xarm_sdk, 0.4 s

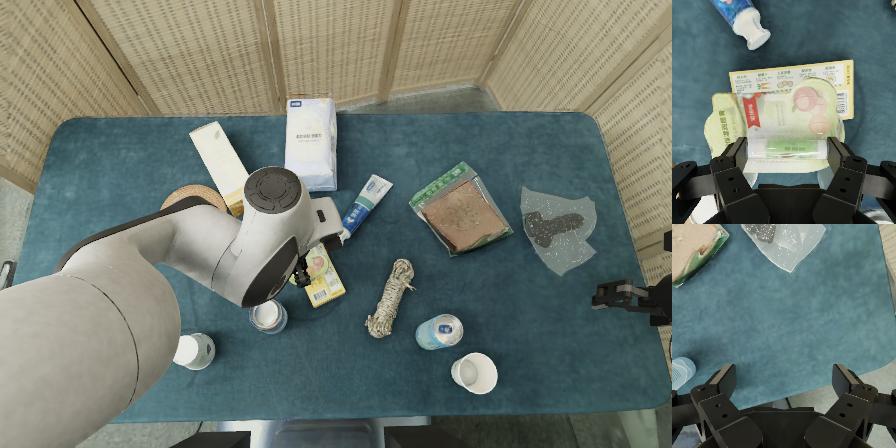R 299 -506 240, 0 1 -100, -32 -95 -1, 85. L 430 28 106, -1 0 -100, -95 -32 1, 68. Camera 230 -35 876, 33 -2 -94, -3 -100 2
right.set_servo_cartesian([298.8, -506.2, 240.0, -179.4, 0.2, -18.5])
right.set_gripper_position(848)
left.set_servo_cartesian([430.5, 27.9, 105.5, 179.6, 0.1, -71.5])
left.set_gripper_position(680)

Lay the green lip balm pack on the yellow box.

right.set_servo_cartesian([298.4, -506.3, 240.2, -179.4, 0.1, -18.4])
left.set_servo_cartesian([423.6, 2.9, 76.2, 180.0, 0.3, -68.5])
left.set_gripper_position(278)
